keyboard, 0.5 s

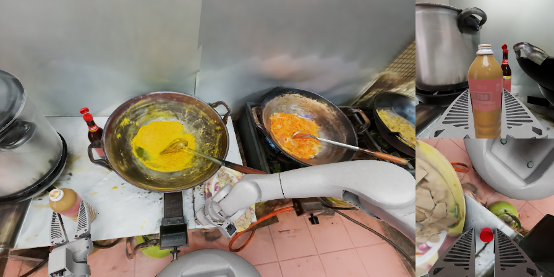R 101 867 209, -12 98 12, -72 0 -69, 41. L -348 724 188, -39 5 92, 92 0 39, 66. Camera 885, 12 81 57, 99 -14 0

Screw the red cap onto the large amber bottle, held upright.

R> a2 r11 w3 k6 l6 z2 L> x41
